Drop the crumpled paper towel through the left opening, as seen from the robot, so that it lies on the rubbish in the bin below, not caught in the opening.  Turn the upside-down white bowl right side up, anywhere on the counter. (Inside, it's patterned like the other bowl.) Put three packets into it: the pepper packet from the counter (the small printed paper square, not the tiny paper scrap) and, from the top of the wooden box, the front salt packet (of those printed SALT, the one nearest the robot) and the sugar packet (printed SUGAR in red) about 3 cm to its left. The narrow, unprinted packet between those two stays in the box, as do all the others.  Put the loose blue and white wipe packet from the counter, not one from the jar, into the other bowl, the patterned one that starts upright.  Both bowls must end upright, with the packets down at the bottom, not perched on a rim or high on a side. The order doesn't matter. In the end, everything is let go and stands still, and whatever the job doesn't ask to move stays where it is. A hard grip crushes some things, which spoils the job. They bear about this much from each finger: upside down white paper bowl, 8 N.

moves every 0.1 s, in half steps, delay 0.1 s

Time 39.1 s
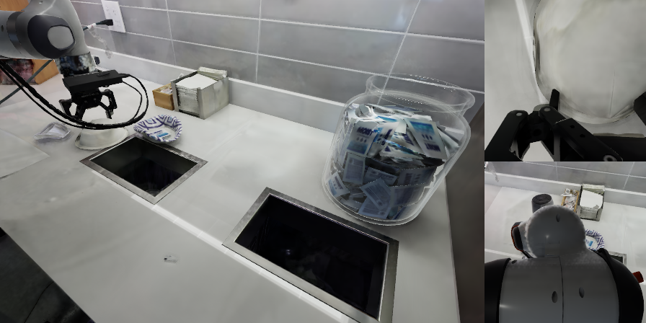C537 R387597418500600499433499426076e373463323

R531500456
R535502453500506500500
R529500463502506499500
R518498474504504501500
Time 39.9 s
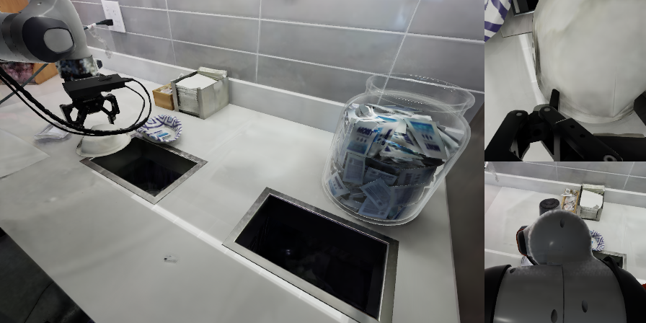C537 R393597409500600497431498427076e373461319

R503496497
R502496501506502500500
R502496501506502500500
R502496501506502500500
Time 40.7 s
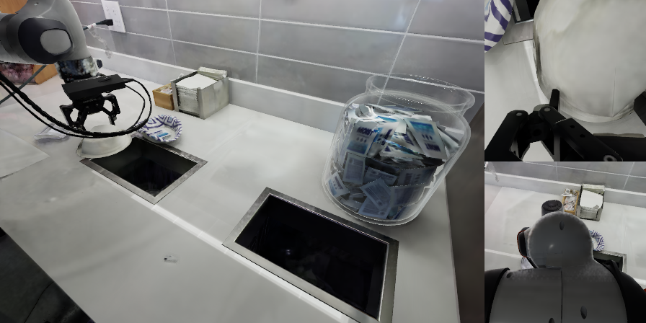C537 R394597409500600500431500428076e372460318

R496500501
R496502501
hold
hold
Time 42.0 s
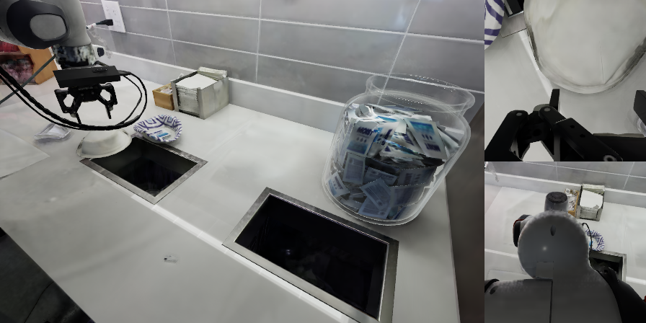C537 R391587411490599504419494442076e369458314

R514462475498544530512
R517478470498544530510
R516488469498544530500
R517492464498544530500
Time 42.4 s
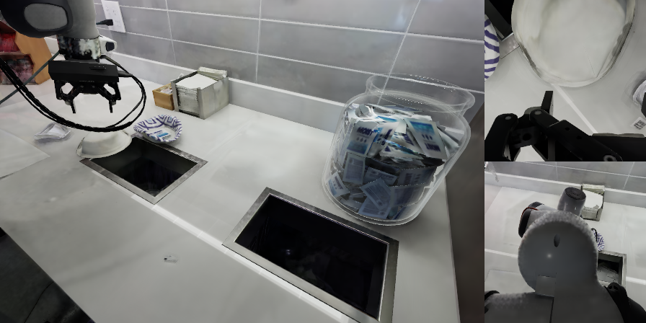C537 R394581409478597510409483461088e368456310

R516492460496544530500
R518490460495544528500
R516488460497544528500
R516486460498544530500
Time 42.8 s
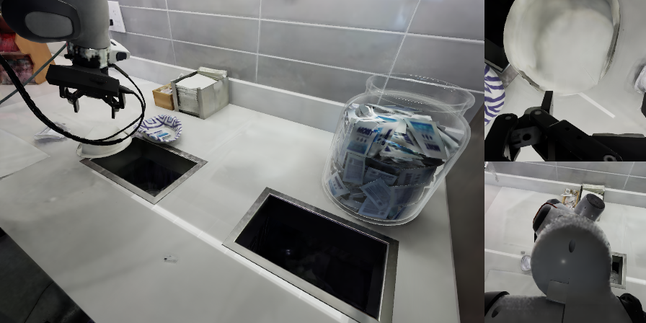C537 R397580405467593517406470482088e369455307

R514486459498544530500
R514486459496544530500
R514486461496544530500
R513486463496546532500
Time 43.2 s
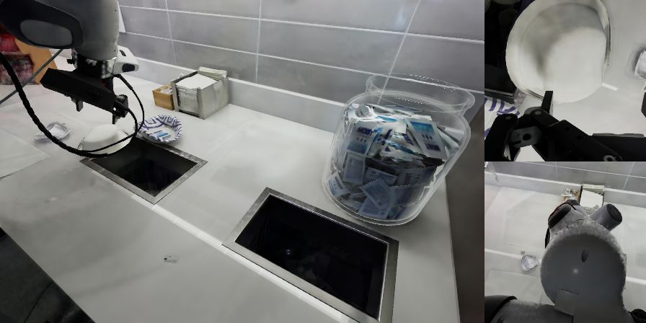C537 R401579401460588527409458502088e369454305

R513486463498546532500
R513486463498546532500
R513486463498544532500
R513486463496544532500
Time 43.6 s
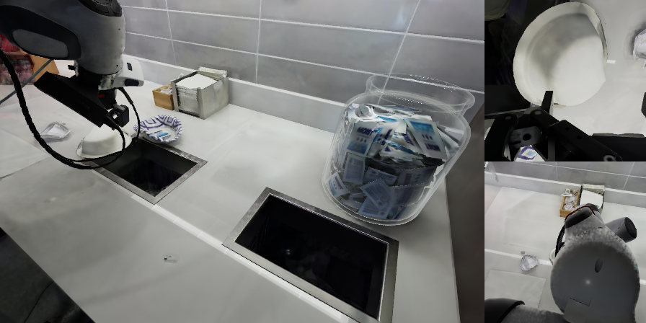C537 R405578397456581538419446521088e369454302

R513488463497544534500
R512502468499546534500
R510514470499546534500
R508532475498542532500
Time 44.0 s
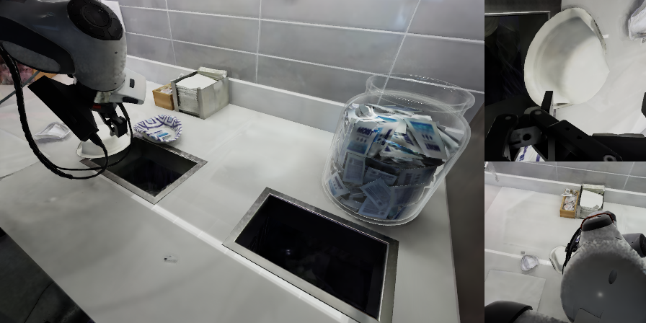C537 R408578392455574549434435538088e369453300

R505540480498536530500
R507546488499530525500
R507542494497520519500
R508540500498516515500
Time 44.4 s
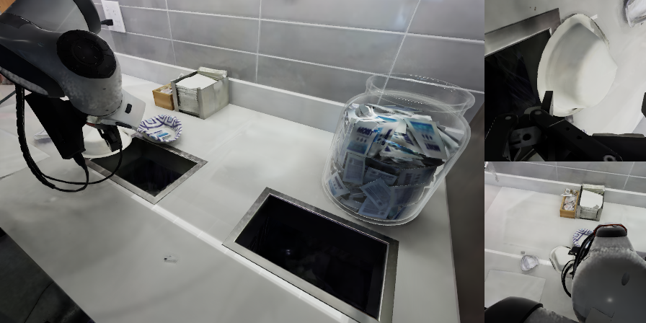C537 R409583389456568558450428548088e371454300

R509536502499512513500
R509534502499512511500
R508532500499510511500
R508532500500510508500
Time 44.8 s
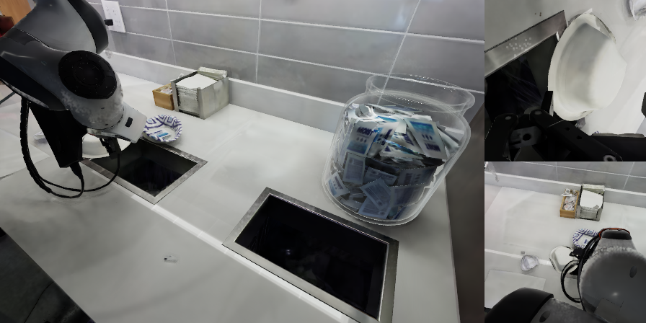C537 R410587388457567561458425551088e374455301

R508530500500508508500
R508530500500508508500
R506524500500506508500
R507520502500502506500
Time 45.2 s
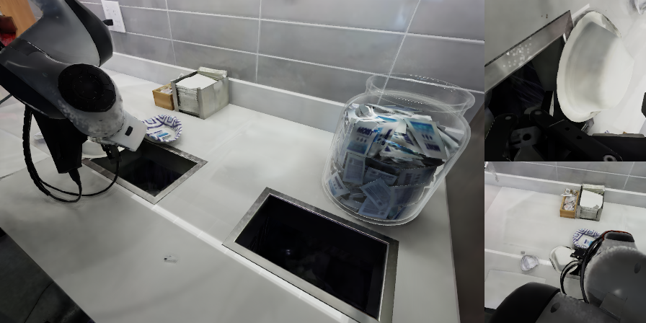C537 R410589388458565563462424553088e376456302

R505514503
R505512505
R505510505
R505510505
R505508505
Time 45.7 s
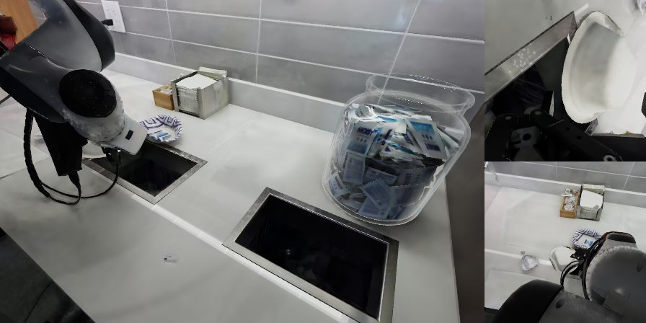C537 R410590388458565564463424554088e377456303

R504506505
R500504506
R497500505
R496498501
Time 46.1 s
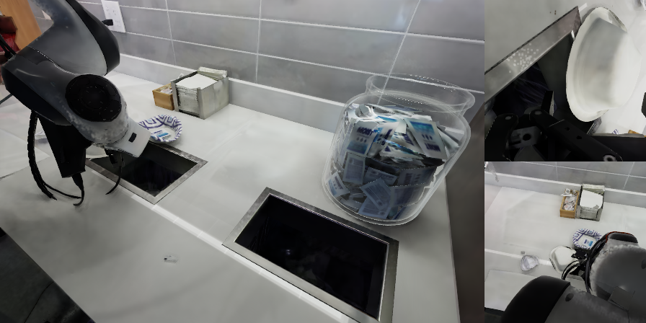C537 R411592388458564564465424554088e379457303

R496496499
R497496497
R496496495
R496496495
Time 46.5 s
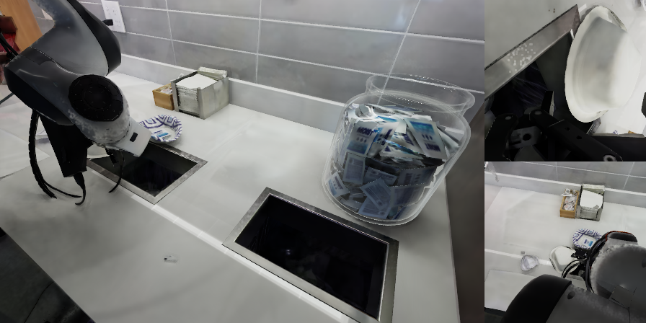C537 R411592389457564564464423553088e379457304

R497496497
R497496497
R498496499
hold
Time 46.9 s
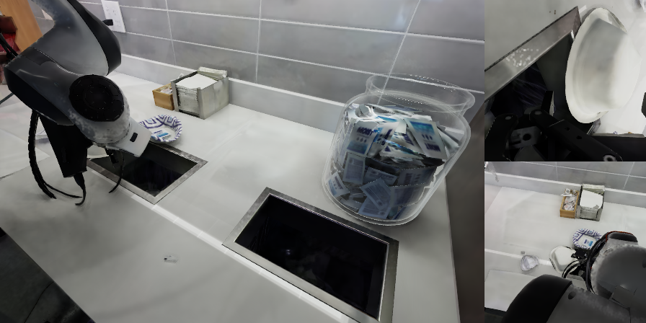C537 R411592389457564563464423553088e380457304

R489510505
R480524512
R468530521500498500500
R462536527
R461524532
R466510534499504496500
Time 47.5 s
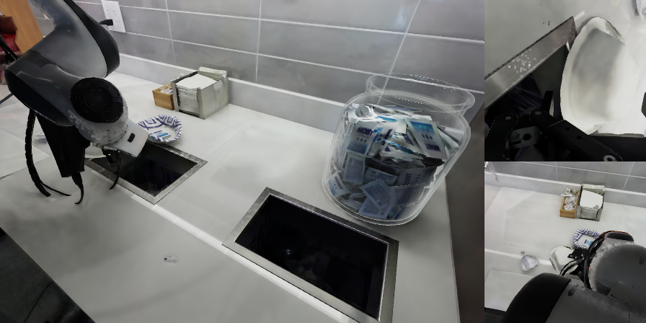C537 R407593390454563562464423552088e380458305

R475480530496504493500
R482454524493504491500
R486426525491506490500
R484406525488506487500
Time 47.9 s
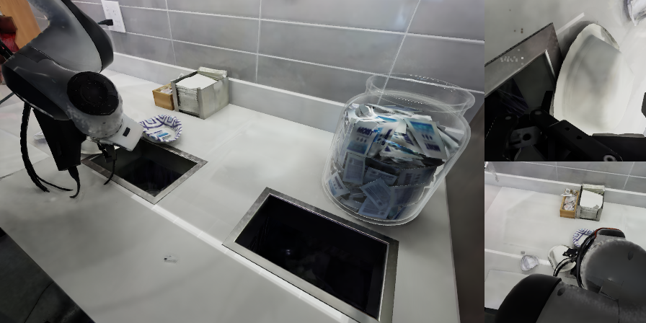C537 R403591395454564562463423552088e377457305

R475400530478506479496
R466404534468506474500
R459414538460506467484
R456422543457506464487
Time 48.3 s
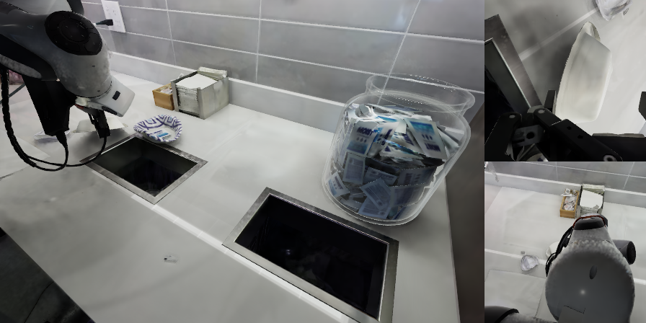C537 R400577400459573554458432560083e365453300

R461434548457506464470
R467444553459506466480
R472460556460506467476
R475474559462506467486
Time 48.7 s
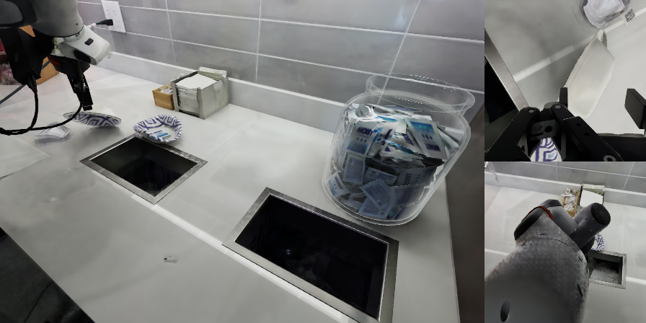C537 R393567405474590534447457573056e355451297

R472488564460506469494
R465500568462504473500
R457514578463504477500
R450526590464504481500
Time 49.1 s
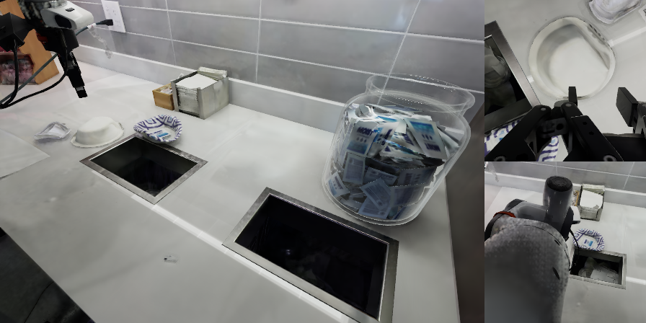C537 R390564411494599513442486580045e355452301

R444540598472504489500
R440550606480502495500
R452546588488502501500
R451550584490502503500
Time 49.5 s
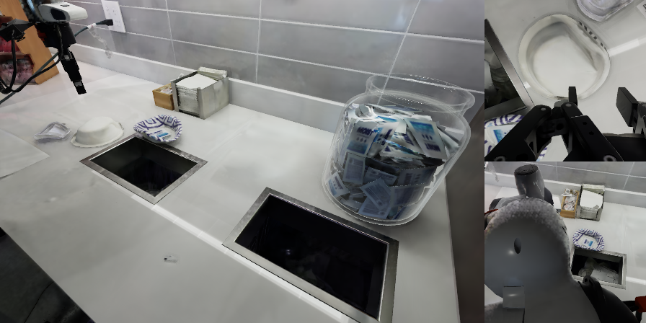C537 R384568421505600499443504582045e364456311

R449550585490502503500
R452542573492500502500
R445546578490500501500
R443552578489500499500
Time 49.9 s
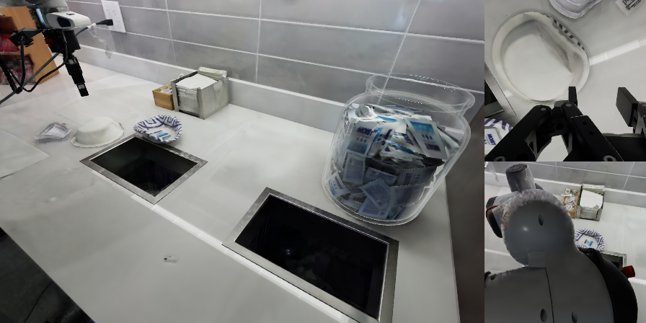C537 R379573430506600495443507582045e370462322

R441556581489500497500
R441558579489500497500
R453548563490500501500
R456538560490500501500
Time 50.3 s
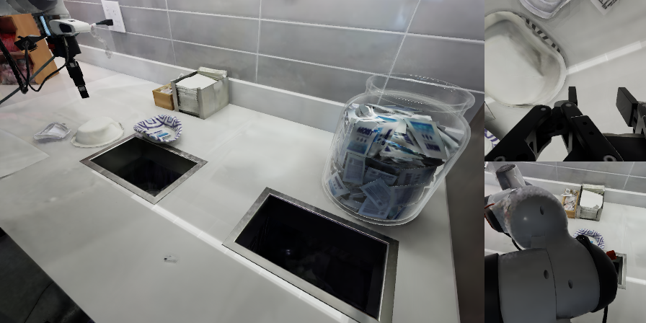C537 R373579438509599491444513582045e371469332

R461528554491500498500
R462522550491500498500
R460496544
R463472537
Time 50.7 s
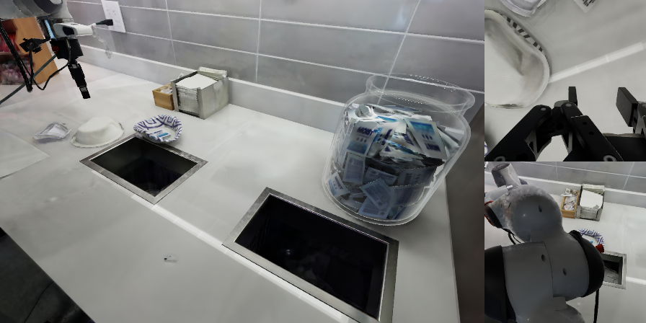C537 R370581443510599487444517581045e371475338

R469472529
R473484522
R473500516
R474510509
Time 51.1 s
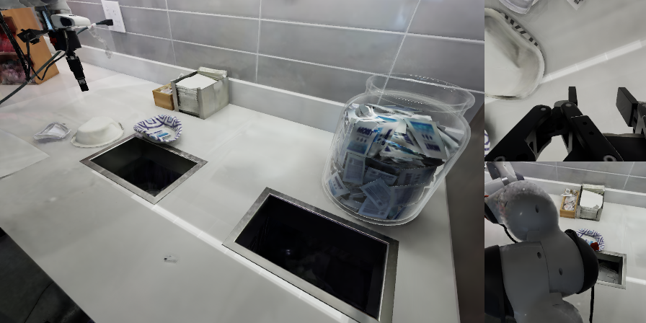C537 R369576446511598486445518582045e370476340

R473514507
R471514508
R474514509
R479510508
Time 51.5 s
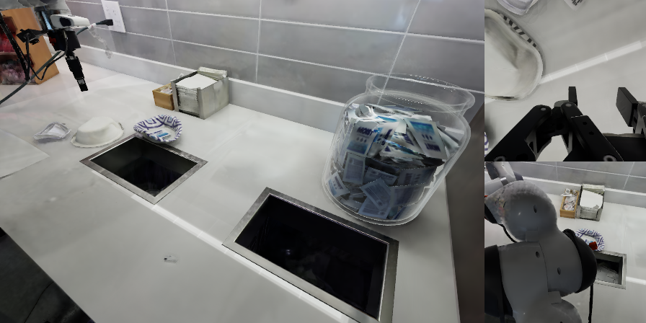C537 R368577447511598486445518581045e369477341

R488504503
R496500501
R502496499
R501496498
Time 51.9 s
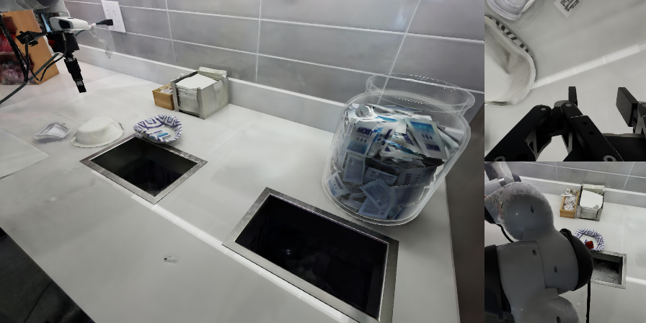C537 R366578448510598485444518581045e368478342

R499496498
hold
hold
hold
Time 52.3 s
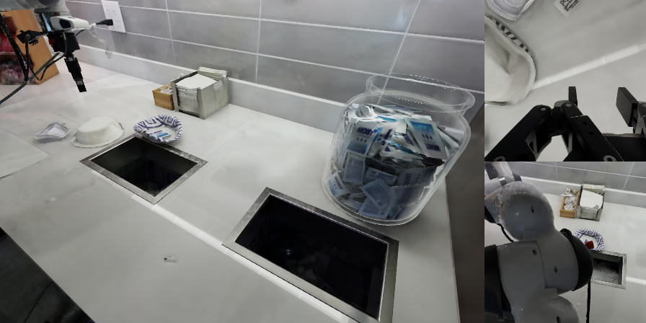C537 R366578448510598485444518581045e368478342

hold
hold
hold
R506500492501486502530
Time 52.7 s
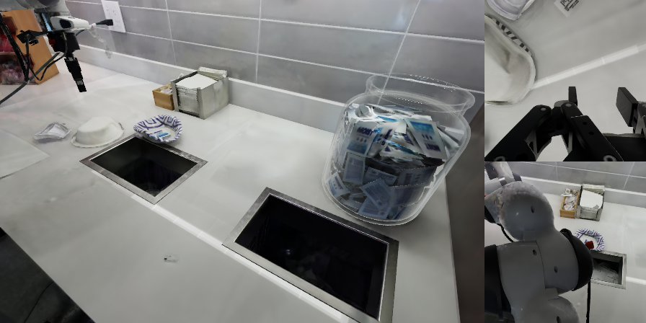C537 R366578448510598485444518581045e369478342

R511502487501474504530
R516504481503460503528
R520506476504454505518
R520504474505448505509
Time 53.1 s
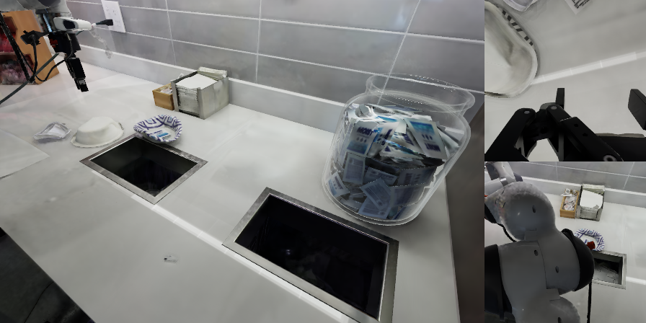C537 R367578447509598485434517573071e369478342

R521504471505446505500
R521502471507446504500
R523504471507444504500
R523504469507444504500
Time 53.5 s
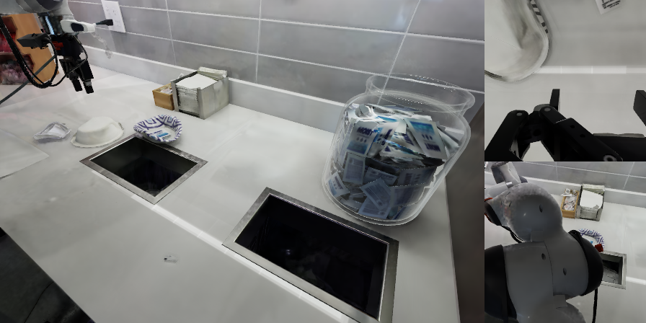C537 R370579444508599488416513553076e372475338

R523504469507444504500
R521504469509444502500
R519502472509444502500
R519502470507444502500
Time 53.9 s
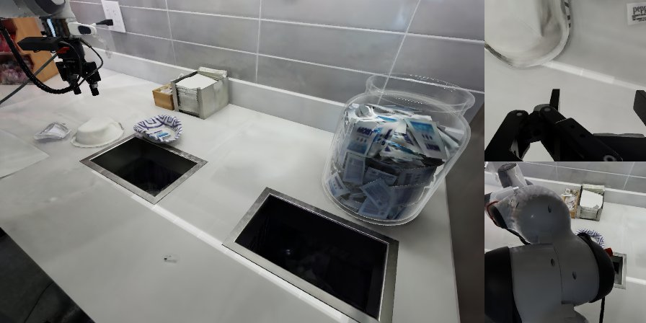C537 R373580441506599491404509528076e374472334

R519502470507444502500
R519502472507444504500
R519502472509444504500
R519502472507446504500
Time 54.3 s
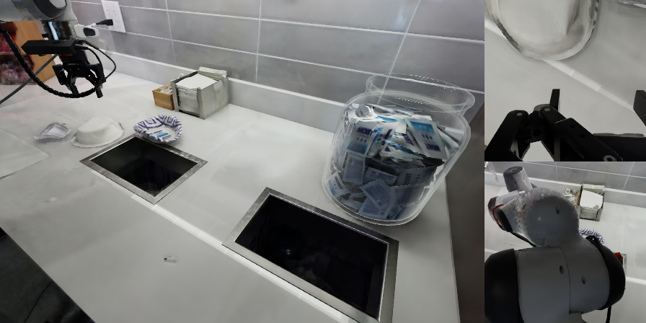C537 R376581438505600494400505501076e376470331

R517502472507446504500
R515502473508446506500
R513502473508446506500
R513512473508446506500
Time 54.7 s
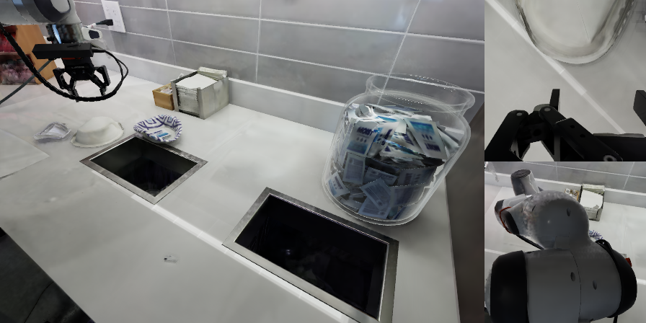C537 R379582435503600496404501473076e378469328

R513522473507448504500
R507546479507462504500
R501564487507478502500
R497572490506488500500
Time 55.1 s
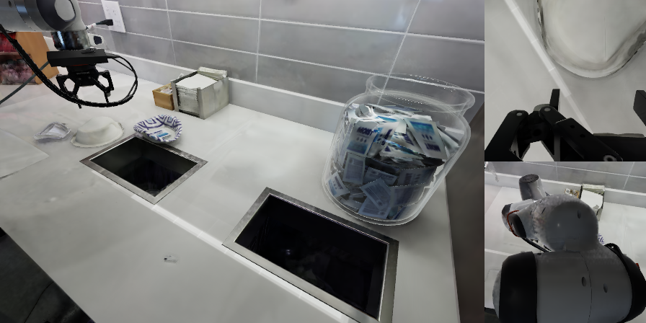C537 R382586431500600497412498452076e381468326

R502578493508492498500
R514558484507494496500
R522538473507496496500
R527518463507492496500
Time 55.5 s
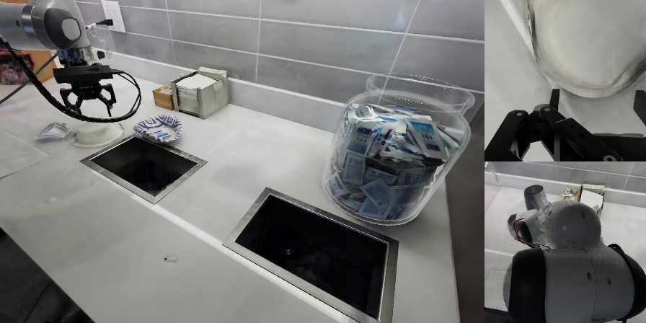C537 R382596428498600497413497450076e383470326

R531504456507488496500
R529498448507474494500
R523492442507462494500
R516488439507452496500
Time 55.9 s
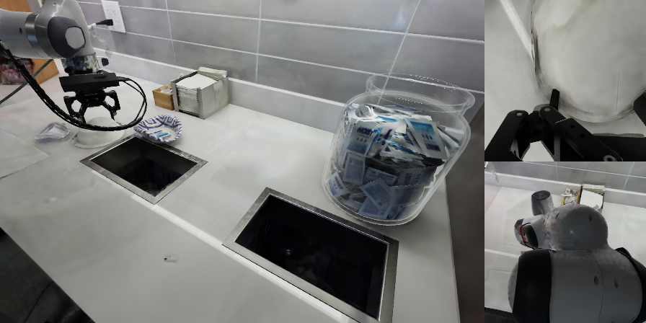C537 R387598422498600497417496444076e384469324

R512488439507448496500
R508490452507460496500
R519492449505464495500
R529492446504468493500
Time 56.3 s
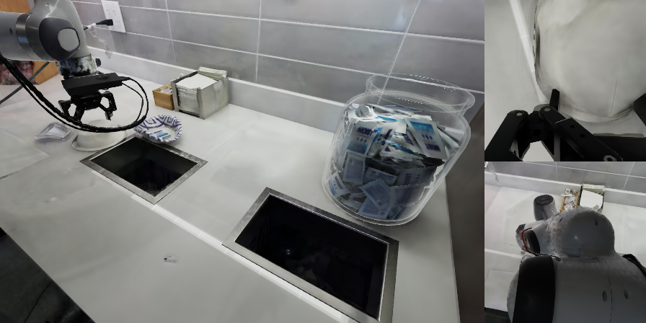C537 R386598417497600498432497427076e384466320

R535494447504468493500
R523494456505474495500
R510492468505478496500
R502492477507480496500
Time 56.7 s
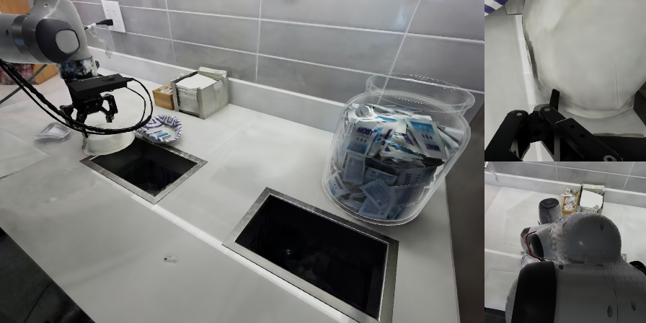C537 R391598410498600497442497418076e384464316

R500490479507480496500
R500490479507480496500
R502490479507482496500
R500490485507488496500
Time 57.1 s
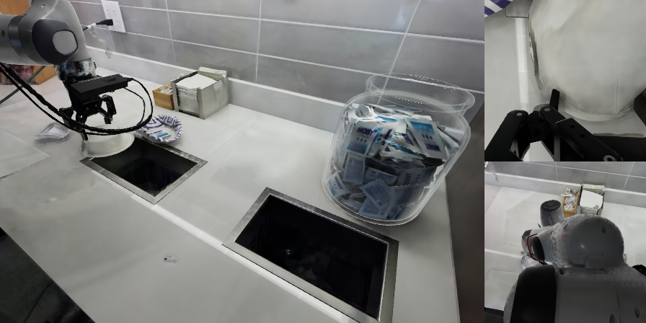C537 R392598408499600497450497413076e383463314

R499492490505492496500
R496492495506496498500
R495492497506498498500
R495492497506498498500
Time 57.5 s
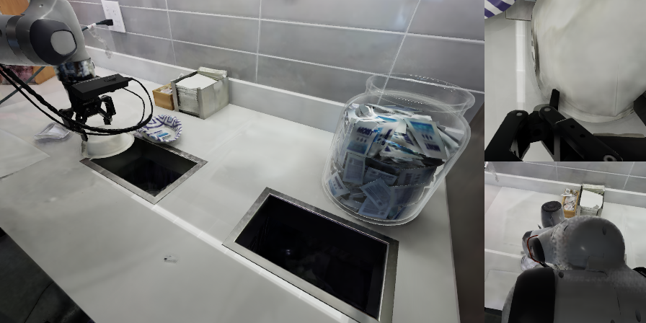C537 R392598406499600497454497412076e383462314

R495492497506498498500
R497492497505498496500
R499494496
R499496498
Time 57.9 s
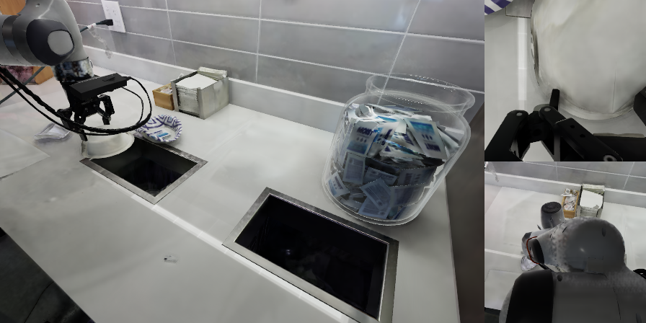C537 R392597406500600499454499411076e382462313

hold
hold
hold
hold
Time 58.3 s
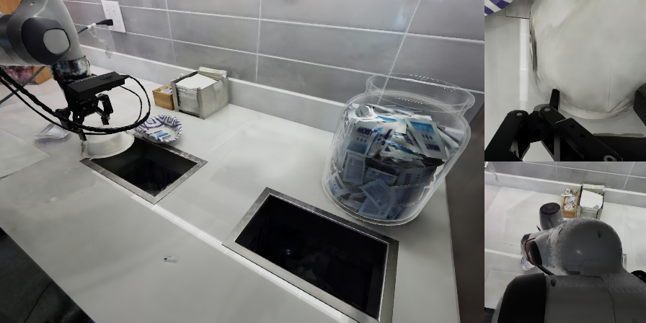C537 R392597406501600500455500411076e381461312

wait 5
R489486507499508504500
R478470512500514508500
R478448512500526515500
R488428508497534518500
R501422496495540520500
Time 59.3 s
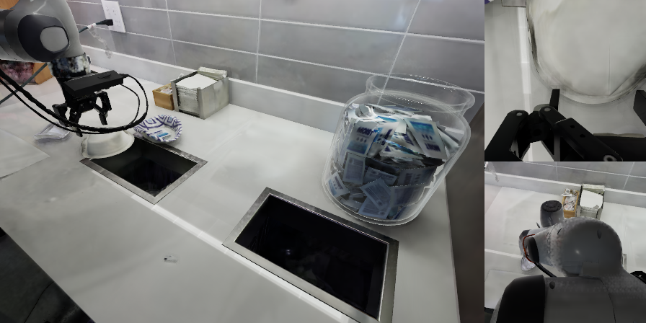C537 R389593408495600502447499415076e380460311

R508424490493542521500
R512438482493542521512
R513452478494540522512
R515468473494542522510
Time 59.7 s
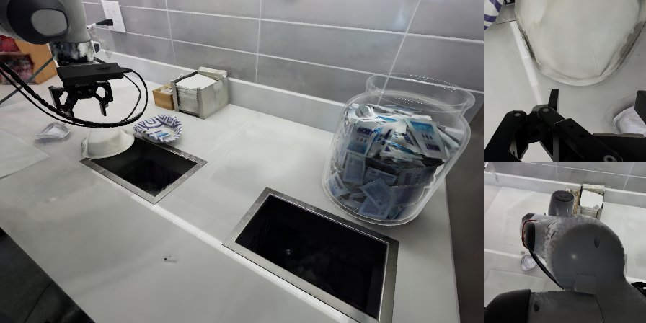C537 R390584408484599504430491430083e376457307

R517478470494542524500
R517484470494542524500
R516488469492542525500
R516488467492544525500
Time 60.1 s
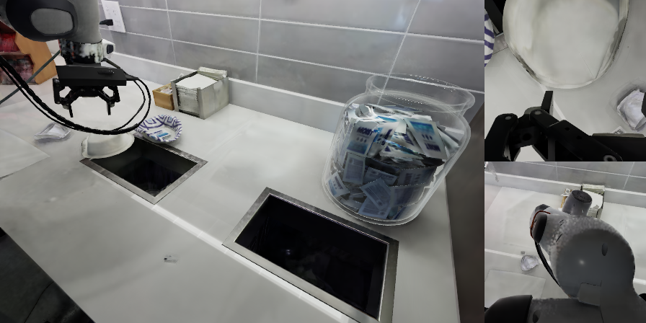C537 R393581406472596509418481447088e376456305

R514488467492544525500
R516488467492546525500
R515488465492546525500
R517488464492546525500
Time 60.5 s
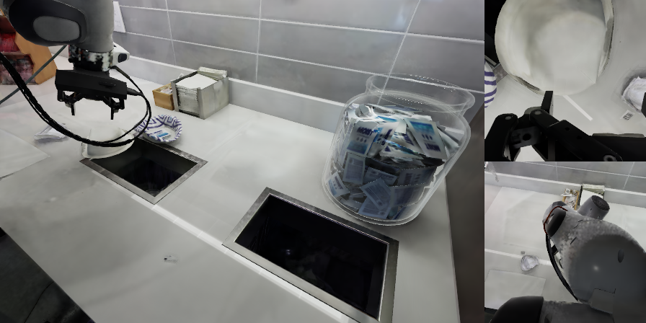C537 R397580403462591516411469466088e377456303

R517488464492544525500
R515488465492544525500
R515486465492544525500
R513486465490544525500
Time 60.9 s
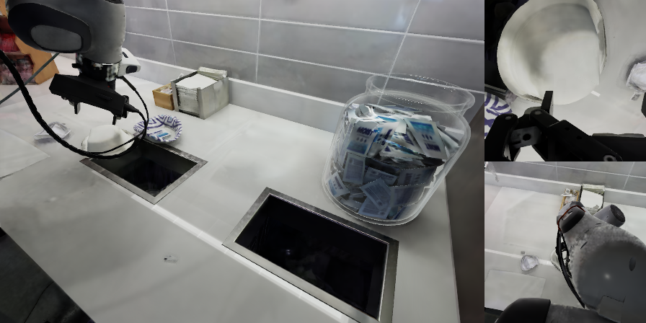C537 R400580400455586525411457488088e377456301

R514486467490544525500
R514486467493544527500
R514484467493544527500
R514484467493544527500
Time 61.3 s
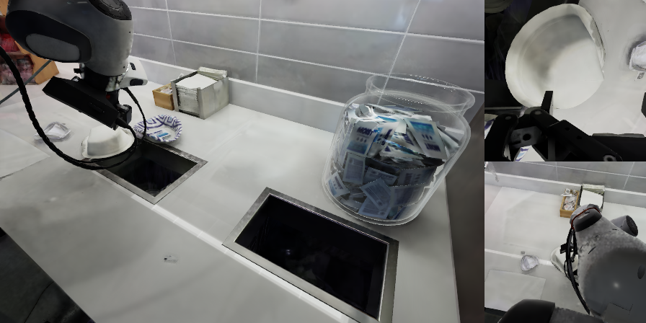C537 R404579396452580535416446508088e376455299

R512484468493544527500
R510488470493544527500
R510494470493544529500
R509508473493544529500
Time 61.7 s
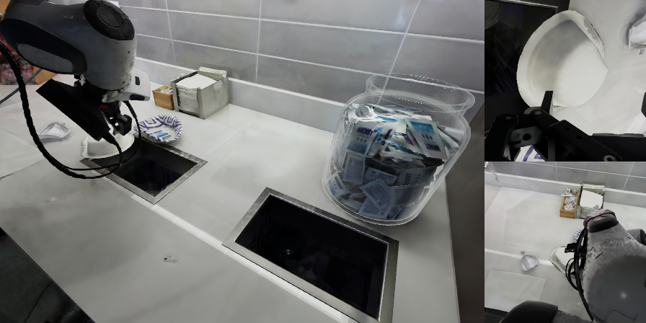C537 R408579393451574546428436527088e375454298

R510520475495544528500
R507532479495542526500
R506540484496536524500
R504544491498530521500
